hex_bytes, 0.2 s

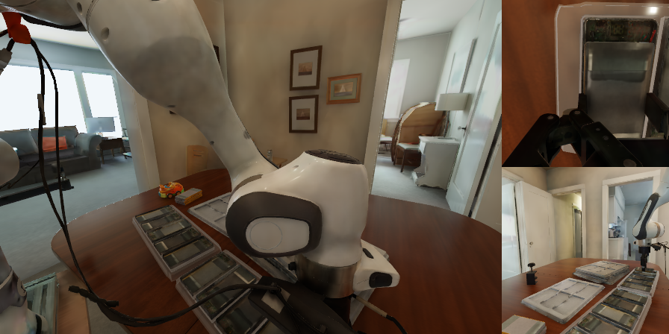R 106 403 229, 1 100 -5, -73 4 68, 61. Camera 438, 0 29 96, 100 2 0

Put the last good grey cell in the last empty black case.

7FE80580280080080080A
